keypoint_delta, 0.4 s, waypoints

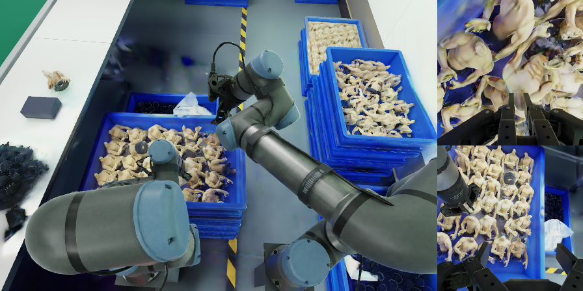R -19 730 554, -48 86 18, -4 -23 97, 87. L -149 986 433, 6 98 19, -78 -7 63, 14. Camera 1600, 0 87 50, 100 0 0

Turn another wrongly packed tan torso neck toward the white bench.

R500500500500501496500499505 L509418515497504477478502497
